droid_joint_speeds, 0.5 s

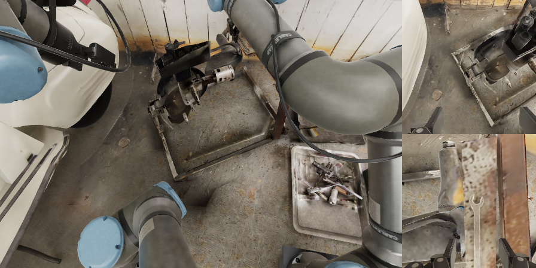R joints -61 -133 -47 -83 90 2, 775 1 420, 13 6 -99, 45 -90 1, 54. L joints -45 -54 -110 -86 72 40, 372 346 603, 46 -1 -89, 3 -100 2, 88. Camera 33 4 944, 48 14 -87, 17 -98 -7

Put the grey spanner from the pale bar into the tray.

[0.00, 0.00, -0.02, 0.02, 0.00, 0.00, 0.75, 0.00, 0.00, 0.00, 0.00, 0.00, 0.00, 0.00]
